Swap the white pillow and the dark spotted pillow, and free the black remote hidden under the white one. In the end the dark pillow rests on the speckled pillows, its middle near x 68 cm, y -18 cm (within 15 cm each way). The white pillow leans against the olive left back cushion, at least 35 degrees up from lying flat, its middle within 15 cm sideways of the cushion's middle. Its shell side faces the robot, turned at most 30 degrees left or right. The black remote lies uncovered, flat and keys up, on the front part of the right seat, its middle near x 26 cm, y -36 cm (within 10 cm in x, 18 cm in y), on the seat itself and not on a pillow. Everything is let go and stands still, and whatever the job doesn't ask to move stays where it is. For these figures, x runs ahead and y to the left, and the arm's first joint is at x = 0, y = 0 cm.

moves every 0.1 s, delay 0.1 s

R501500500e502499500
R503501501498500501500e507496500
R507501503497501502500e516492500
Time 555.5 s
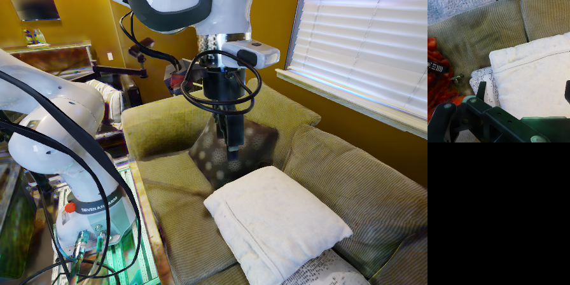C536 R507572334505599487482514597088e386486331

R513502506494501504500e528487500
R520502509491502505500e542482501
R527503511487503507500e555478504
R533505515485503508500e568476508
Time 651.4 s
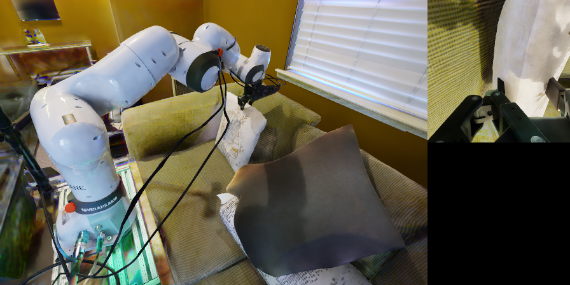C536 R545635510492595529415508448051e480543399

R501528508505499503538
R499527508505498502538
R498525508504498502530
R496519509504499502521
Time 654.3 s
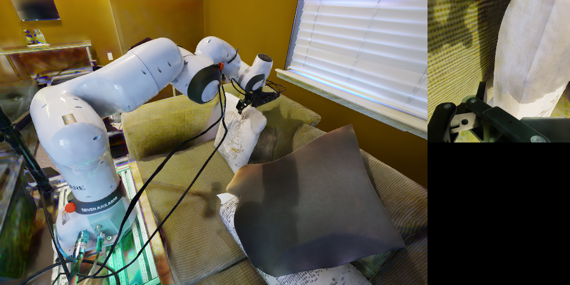C536 R546643512489593534415509448089e481551400

hold
R504490499
R508480498
R509466494
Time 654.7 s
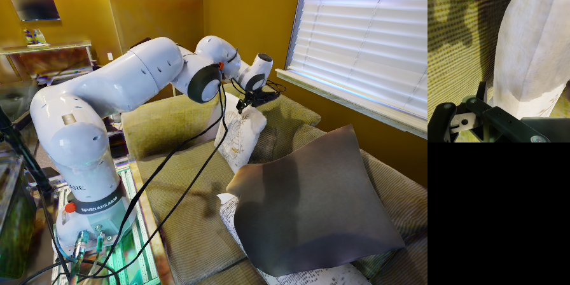C536 R546642512489593534415509448089e481549399

R508456489
R503449482
R497446477
R483447469
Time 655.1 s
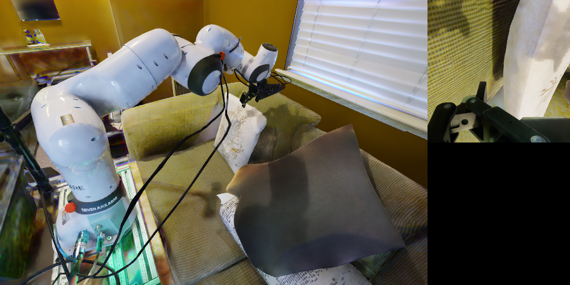C536 R551629510491593535415511449089e481541397

R470449463498499502500
R458453458
R451456454
R447458452
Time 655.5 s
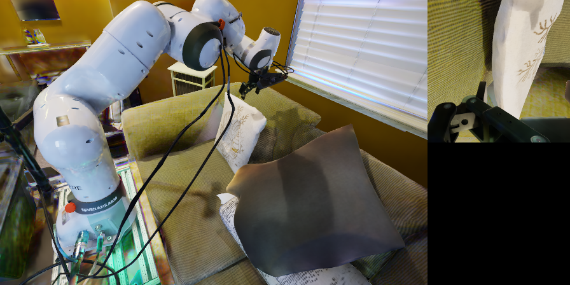C536 R546614501490594534415509449089e480522389

R446460450e468425452
R459471463e475447463
R474482477
R487492491
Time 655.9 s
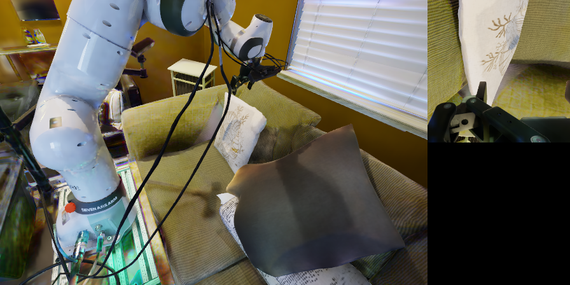C536 R533604488488594532415507448089e473504378

R494497503
R497498509503499500500
R499496512504499500500
R501495511503499500500
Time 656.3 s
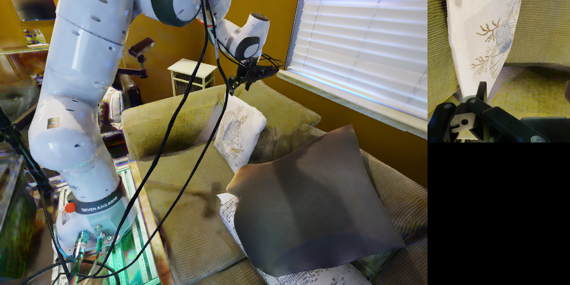C536 R530603485489594531415507448089e470500375

R502496509
R503498506
R503499505
R503500504
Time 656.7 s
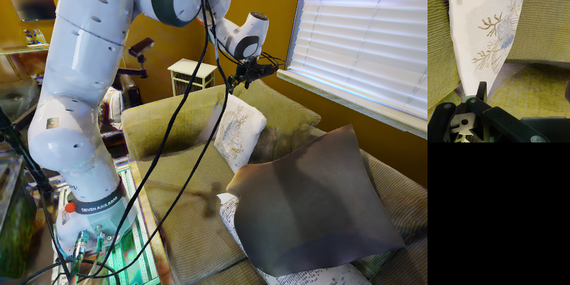C536 R530602487489594533415509448089e470500375

R503501504
R502502503
R501502502
hold
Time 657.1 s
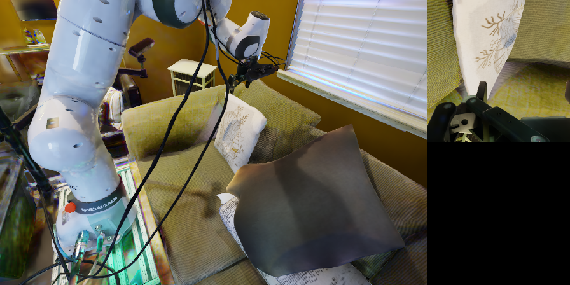C536 R531602487489594534415509448089e471500375

hold
hold
R498499499
R498499499
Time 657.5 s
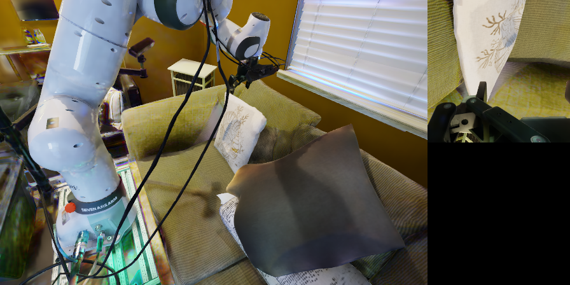C536 R531602488489593534415509448089e471501376

R499499498
R499499498
hold
hold
hold
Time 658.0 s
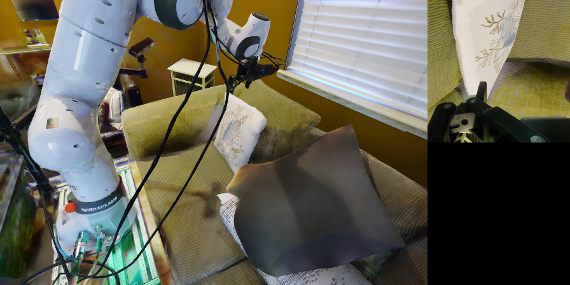C536 R531602488488593534415508447089e471501376

hold
hold
hold
hold
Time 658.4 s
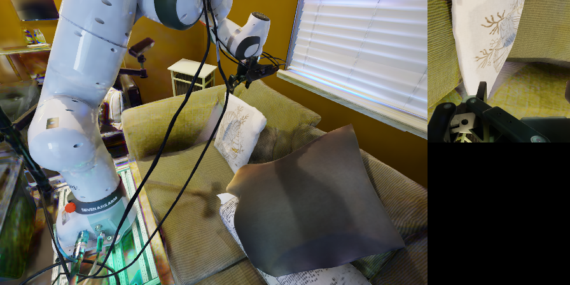C536 R531602488488593534415508447089e471501376

hold
hold
hold
hold
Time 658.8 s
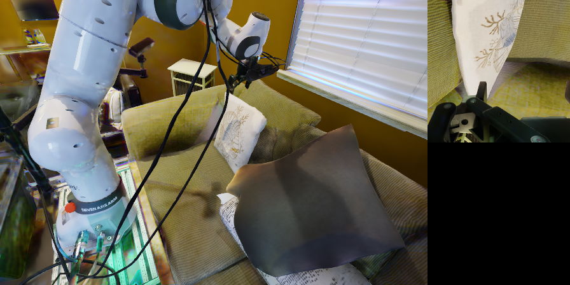C536 R531602488488593534415508447089e471501376

hold
hold
hold
hold
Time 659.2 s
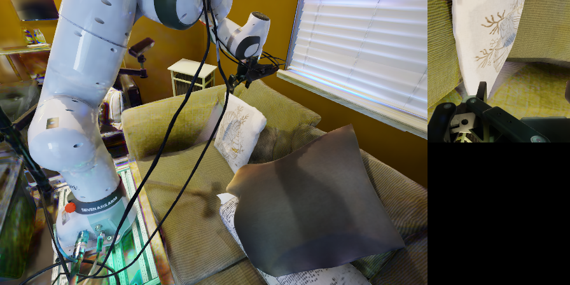C536 R531602488488593534415508447089e471501376

done
